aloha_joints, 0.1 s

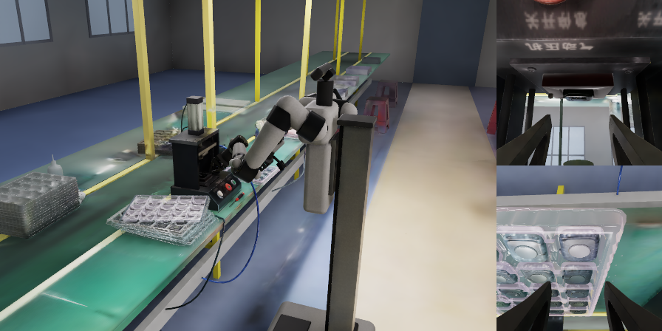R joints 0 92 -21 -117 -89 -29 -16, 381 -398 58, 42 -3 -91, 5 100 0, 45. L joints -30 11 -59 -102 -104 -22 -77, 500 -107 150, 71 0 -71, 0 100 0, 50. Camera -353 1619 867, 35 -87 -34, -93 -37 0
[-0.528, 0.201, -1.025, -1.782, -1.809, -0.382, -1.350, 0.55, -0.008, 1.611, -0.360, -2.038, -1.558, -0.509, -0.281, 0.50]

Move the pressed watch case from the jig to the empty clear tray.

[-0.529, 0.199, -1.024, -1.777, -1.811, -0.381, -1.345, 0.55, -0.007, 1.606, -0.358, -2.034, -1.561, -0.517, -0.280, 0.49]
